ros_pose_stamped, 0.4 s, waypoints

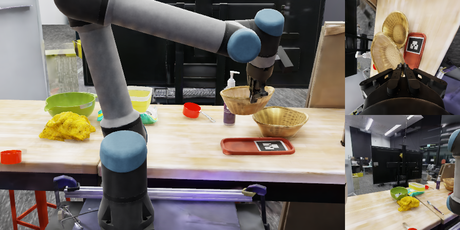R 215 -416 190, 48 -8 -87, -88 -7 -47, 6. Camera -909 17 563, 93 -14 -35, -15 -99 0
pose: {position: {x: 0.2153, y: -0.4162, z: 0.1900}, orientation: {x: -0.701, y: 0.667, z: -0.209, w: 0.139}}
gripper: {position: 0.0056}

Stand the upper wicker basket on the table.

pose: {position: {x: 0.2442, y: -0.2954, z: 0.1374}, orientation: {x: -0.816, y: 0.509, z: -0.192, w: 0.194}}
gripper: {position: 0.0000}
